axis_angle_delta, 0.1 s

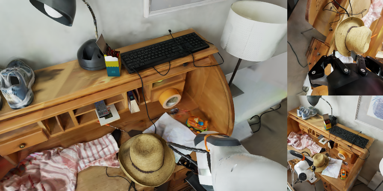R 383 -182 133, 48 31 -82, 69 45 57, 61. Camera 117 89 993, 64 -21 -74, -32 -95 -1

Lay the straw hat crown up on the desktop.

done
